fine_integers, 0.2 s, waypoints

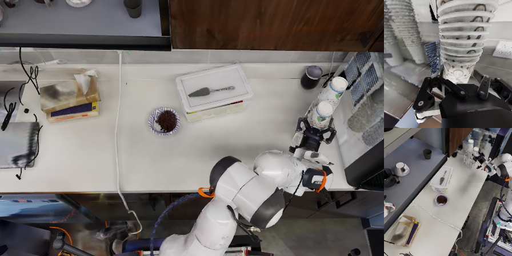R 555 -517 250, 88 -42 23, 43 90 1, 88. Camera -71 17 1384, 45 -1 -89, -2 -100 0
55494,-51719,25008,3066,13094,-3727,8798

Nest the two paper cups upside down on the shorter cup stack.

54313,-51173,26291,2950,13027,-3675,8819
